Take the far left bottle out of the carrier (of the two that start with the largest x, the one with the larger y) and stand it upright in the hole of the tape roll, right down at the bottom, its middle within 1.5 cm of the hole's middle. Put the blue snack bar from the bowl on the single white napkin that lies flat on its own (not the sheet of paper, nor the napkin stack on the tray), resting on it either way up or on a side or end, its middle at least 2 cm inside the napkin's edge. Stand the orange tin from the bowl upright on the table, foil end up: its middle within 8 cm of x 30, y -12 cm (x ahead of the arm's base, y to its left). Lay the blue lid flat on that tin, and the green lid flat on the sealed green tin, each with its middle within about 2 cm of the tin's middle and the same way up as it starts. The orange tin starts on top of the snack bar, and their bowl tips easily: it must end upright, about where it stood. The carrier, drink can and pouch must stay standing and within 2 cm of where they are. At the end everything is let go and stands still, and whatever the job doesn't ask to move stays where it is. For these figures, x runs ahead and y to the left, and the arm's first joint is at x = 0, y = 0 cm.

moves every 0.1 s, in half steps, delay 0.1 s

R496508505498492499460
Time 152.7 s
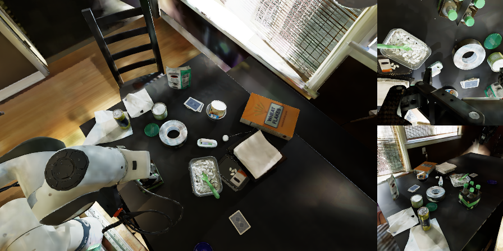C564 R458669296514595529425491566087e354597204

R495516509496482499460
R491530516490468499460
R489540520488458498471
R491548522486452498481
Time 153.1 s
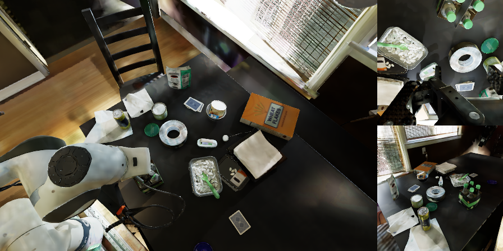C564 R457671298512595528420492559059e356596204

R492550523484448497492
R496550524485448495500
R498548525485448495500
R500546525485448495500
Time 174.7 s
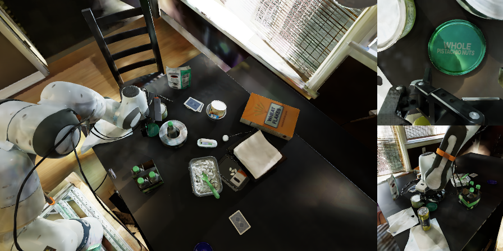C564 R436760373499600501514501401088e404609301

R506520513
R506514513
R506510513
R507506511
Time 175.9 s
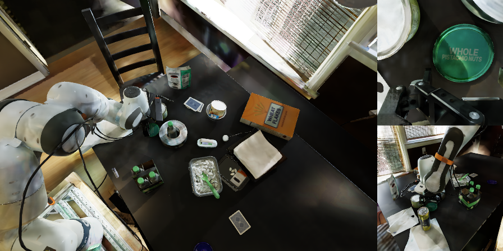C564 R437763375500600501515501401088e405612303

R499496496
R499496497
R499496497
R499496497
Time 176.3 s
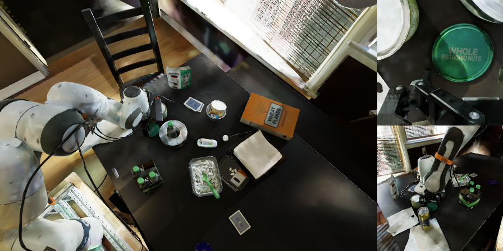C564 R437763375500600500514500401088e405612303

hold
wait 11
R499512497
R496522499
R497526501
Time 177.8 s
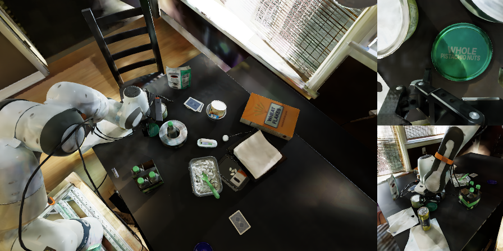C564 R437763374500600500514500401088e405612303

R499532504
R499536508
R503540509
R504538512
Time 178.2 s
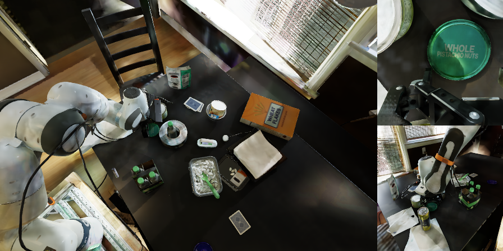C564 R435765373499600498515498401088e405613304

R508538515
R509538518
R508534520
R508528521
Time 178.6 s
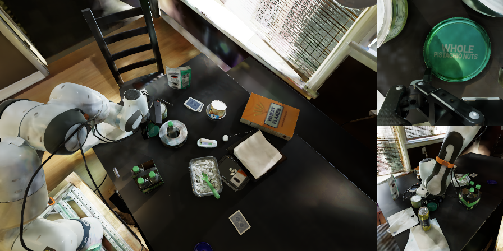C564 R435767372499600498515498401088e406614305

R510524522
R509522524
R509520524
R510522522
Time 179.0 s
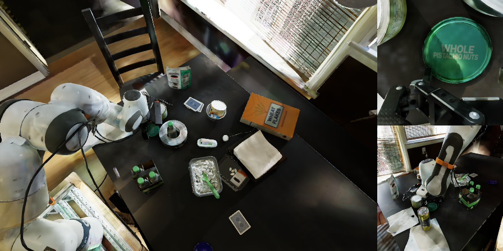C564 R435768372499600498515498401088e406615305

R509520518
R506516513
R504510508
R501502504
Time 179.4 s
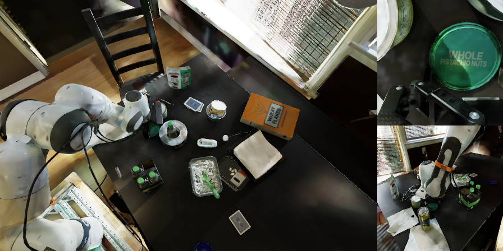C564 R436771374500600500514500401088e407617307

hold
R498494499
R499494497
R499494496
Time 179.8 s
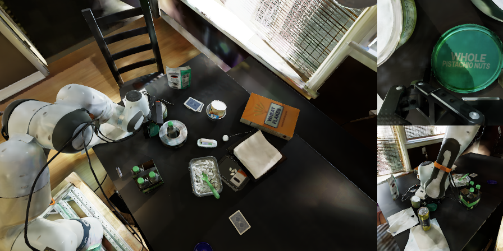C564 R436771375500600500514500401088e407618307

R499494496
R497494495
R497496495
R497496495
R497496495
R497496495
R497496495
R497496495
R497496495
R499496496
R499498497
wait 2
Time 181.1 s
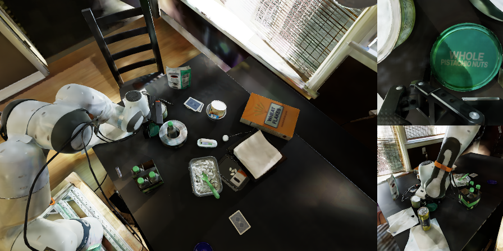C564 R436770375500600500514500401088e407617307

hold
hold
R500500500500500500487
R500500500500500500487
R500500500500500500489
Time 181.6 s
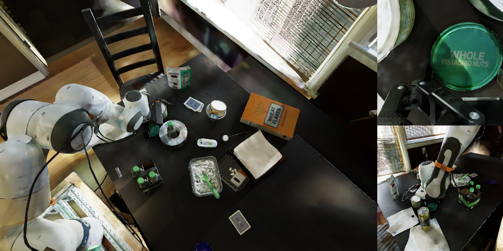C564 R436770375500600500514500401084e407617307

R500502500500500500492
R500502500500500500492
R500500500500500500492
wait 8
R496472505
R492442510
R490398511
R487362506
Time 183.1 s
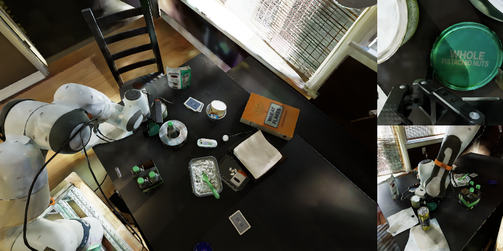C564 R436767376500600501514501401083e406615305

R496350513
R504354520497504501490
R510396520498520499490
R514440521498534499490
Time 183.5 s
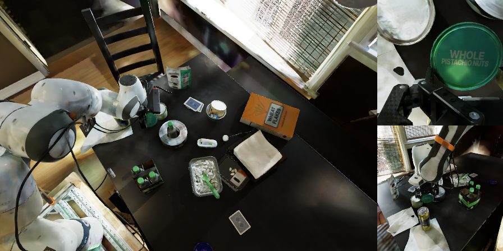C564 R436747380500600501513501401083e404605297

R515476526496544499490
R515494532496550499490
R516500541497552501490
R517502550499554502490
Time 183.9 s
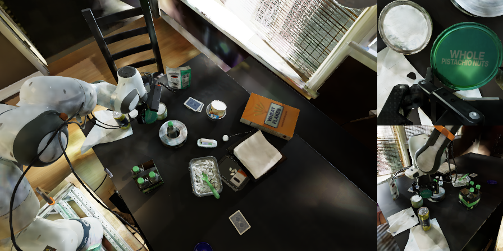C564 R438739381501600500491500400083e402602295

R519508559499554502490
R519510563499554502490
R520512568499554502490
R519514569501554503490
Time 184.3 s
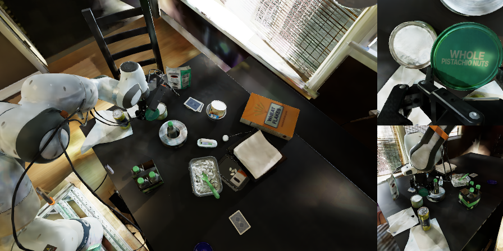C564 R441738386501600500464500407083e402604297

R519514569501554503490
R519516569501554503490
R518516567499554504490
R516518566499554504490
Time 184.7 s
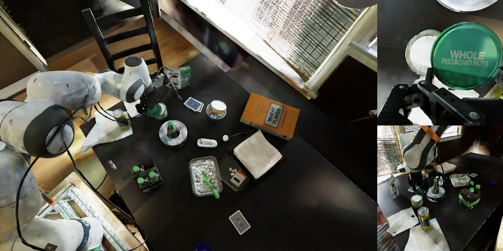C564 R444737393501600500440501420083e402609301

R515520564501554503490
R513522563501554503490
R512526561501550503490
R512530561501546503490
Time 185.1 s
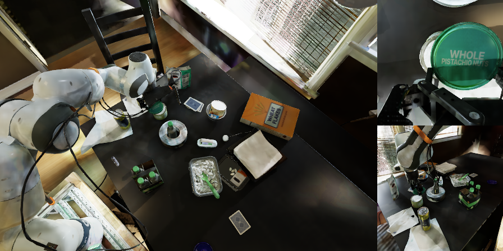C564 R447738398501600500420501440083e402613305

R509548556499530502490
R505562548499516502490
R501568540499506502490
R499566535
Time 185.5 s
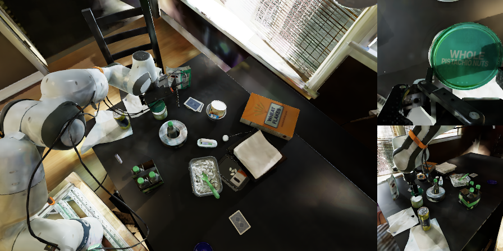C564 R449742403501600499412500453083e403619309

R498556531
R498546531
R499538529
R497532528506502502490
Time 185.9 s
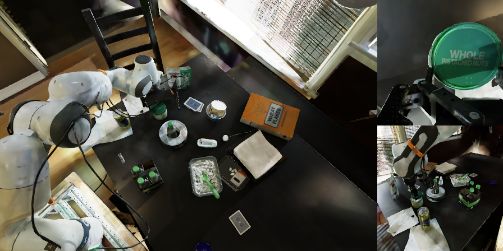C564 R449749403501600497412500453083e403624312

R498530527506502502490
R496532526506500502490
R496534526506500502490
R496532526505500504490
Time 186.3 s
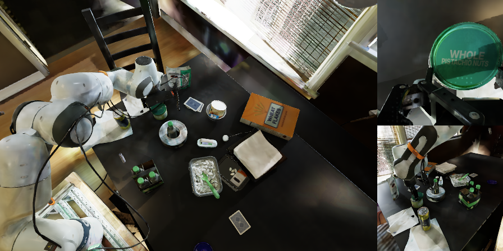C564 R449751404501600497411500454083e403626313

R495528528507500504490
R495522528507500504490
R495518528508500503490
R493516527508500503490
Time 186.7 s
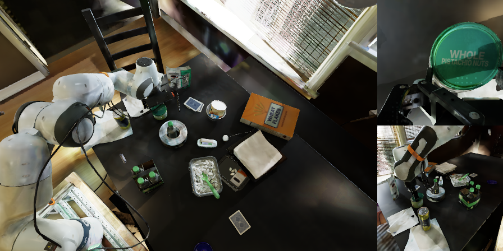C564 R450753404501600497411500454083e403627313

R493516527505500504490
R493516521
R498514514
R499508508
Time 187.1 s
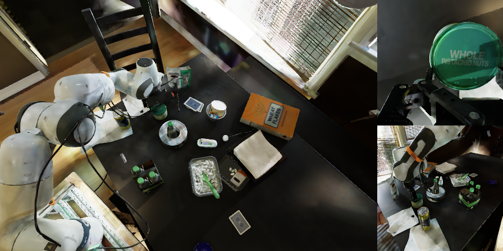C564 R449755407500600499411500455083e404629314

hold
hold
R499500496
R500500494
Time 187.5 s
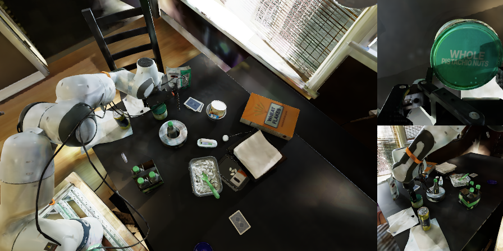C564 R449755408500600500411500454083e404630315

R500500494
R500500494
R500500494
R500500494
R500500494
R500500494
R500500494
R500500494
R500500494
R499500496
R499500496
R499500496
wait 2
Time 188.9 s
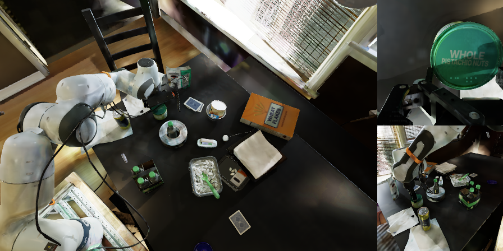C564 R449755407499600499411499454083e404630315

R499496504
R499496504
R499496504503498499514
R499496504503498499505
R499496504503500499505
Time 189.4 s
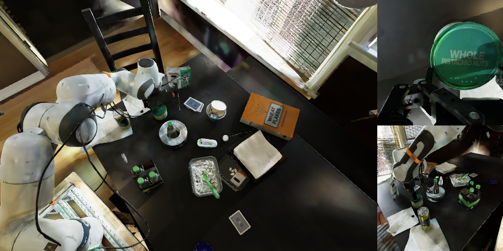C564 R449755406499600499411499454088e404630315

R499496504
R499496504
R499496504
hold
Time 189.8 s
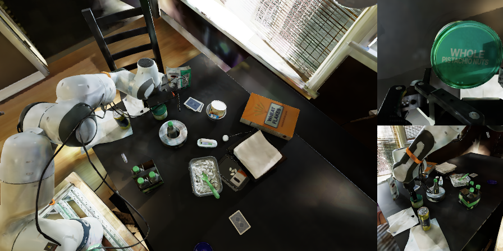C564 R449755407500600499411500454088e404630315

hold
hold
R499498496
R500480506503500499500
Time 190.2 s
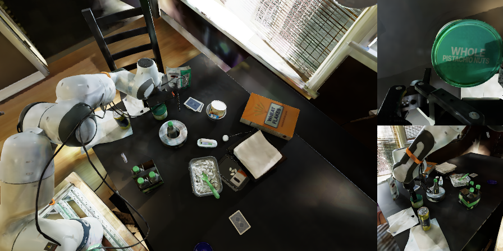C564 R449755407500600500411500454088e404630315

R501460515504500499500
R497446522
R493440521
R501424509
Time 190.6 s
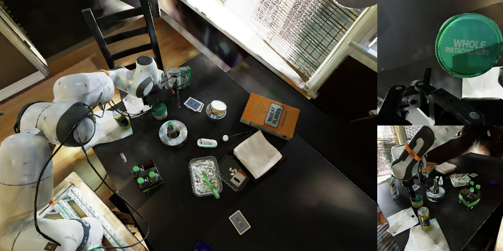C564 R449750410501600503411502454088e403628314

R512412496
R542420482502514501500
R568434472507526498500
R586460463511534499500
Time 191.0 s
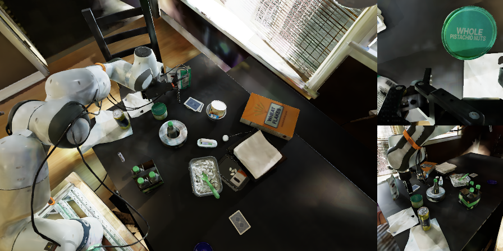C564 R451738412501600506410503456088e404622311

R592478463515538501500
R581490470512534502500
R578492475514534502500
R578488479515534501500
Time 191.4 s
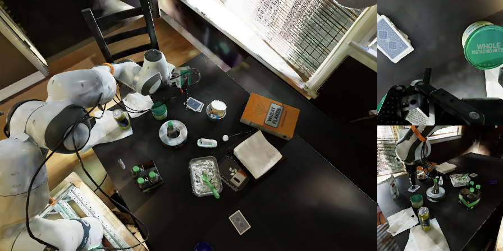C564 R465734406503599512404506473088e407618307

R571488483515532501500
R575486483515532501500
R580484482515534501500
R575486485515532501500
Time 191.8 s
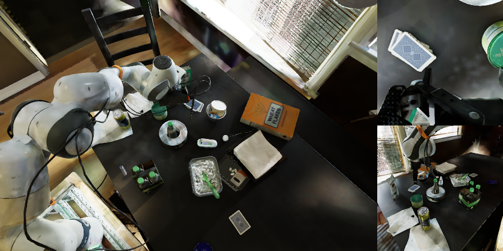C564 R479732403506598520401508492088e411617305

R579486484515532501500
R582486483515534501500
R575488485515530501500
R579486484515532501500
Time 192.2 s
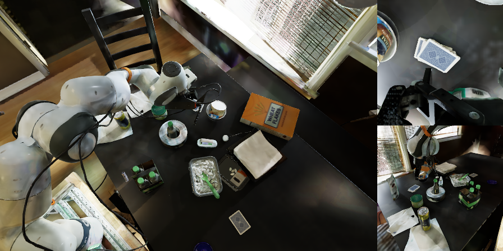C564 R490730400510596526401508507088e414616303

R583486485516532501500
R575488489514530502500
R580490488514530502500
R583490490516532501500
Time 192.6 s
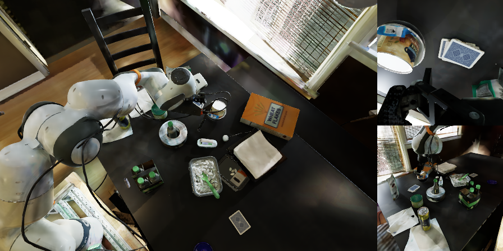C564 R502728396514594531403507523088e418616301

R579490497515530501500
R585494498516530501500
R590496500516532501500
R582500506516530501500
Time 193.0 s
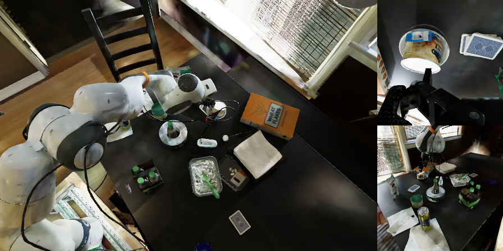C564 R514725391521591536409504541088e422617300

R586514514517530499500
R590526521517530499500
R579548536513522500500
R565562545508512501500
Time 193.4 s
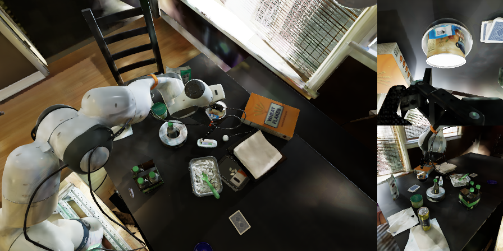C564 R525725389526588538416501555088e425621300

R553566551504504499500
R543558550
R535550547
R528544543
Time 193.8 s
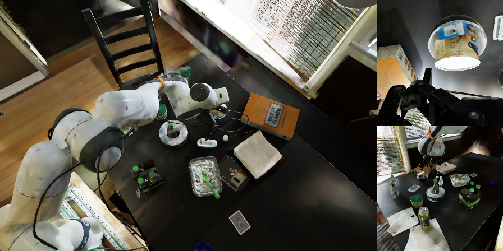C564 R530732392527588538418501557088e429628302

R525538538
R522534535
R521532532
R517532531
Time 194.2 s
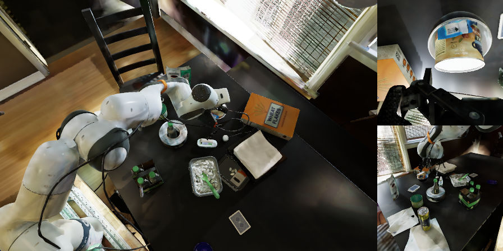C564 R532735394528588539418501557088e431633304

R515532530
R514532528
R513526525
R512522521
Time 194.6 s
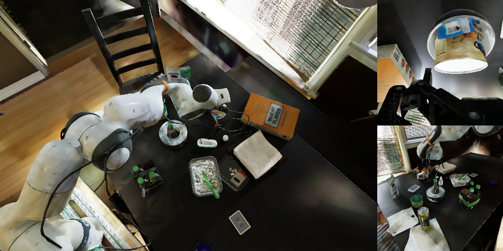C564 R533738396528588539418501557088e431636304

R510518520
R509516518
R507516517
R505516516
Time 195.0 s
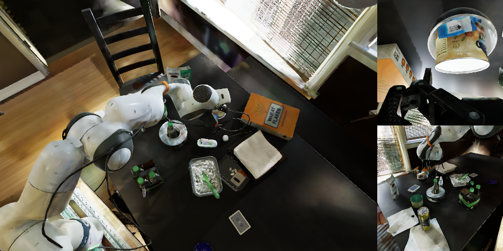C564 R533738397529587539418501557088e432638305

R505514516
R508504515
R506494513
R505490510
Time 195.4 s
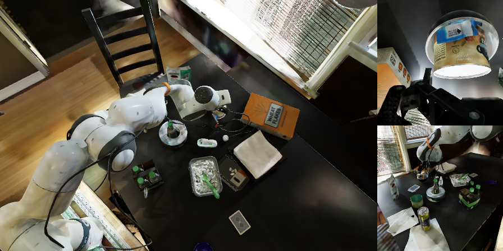C564 R534741398527588540418500557088e433640305

R501490504
R498494499
R497498497
R497502497
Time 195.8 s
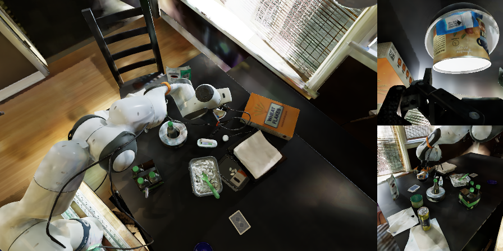C564 R535740399527587540417500556088e433641305

R497502495
R497500495
R497500495
R497500497
R497500497
R497500497
R497500497
R497500497
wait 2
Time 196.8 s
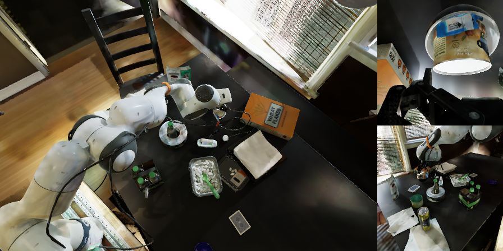C564 R534741399527588540417500556088e434641305

R498496499
R498496499
R501510503
R504522506
R507532511
R512540514
R516534514
